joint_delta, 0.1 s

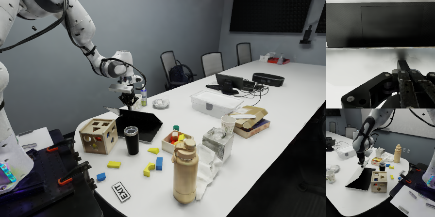R joints 35 41 -14 -108 16 148 -21, 583 226 160, 0 0 -100, -51 86 0, 0. Camera 118 -656 629, 58 69 -44, 76 -64 -2

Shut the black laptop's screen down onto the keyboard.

R492528510478501532487499
